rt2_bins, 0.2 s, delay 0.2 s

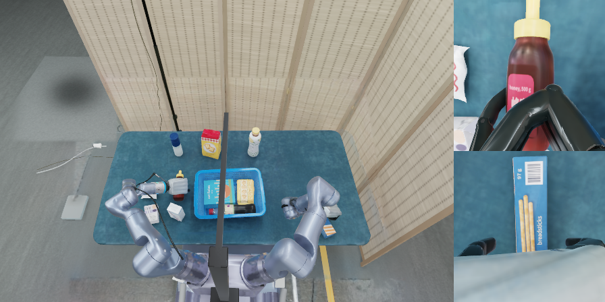R 307 -467 77, 24 9 -97, 33 -94 0, 87, tips -17 77 135, -25 149 142, -29 79 91, -40 82 72, -55 80 61. L 433 270 50, 17 20 -97, 10 -98 -18, 51, tips 16 89 123, 34 132 140, 32 78 86, 43 81 68, 57 78 58. Camera -175 -21 1325, 56 3 -83, 3 -100 -1

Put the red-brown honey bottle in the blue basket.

0 128 128 128 128 128 128 48 128 128 128 128 128 128 128 128 128 128 128 128 128 128 128 128 128 128 128 128 128 255 128 128 128 128 128 128 128 128 128 128 128 128 128 128 128
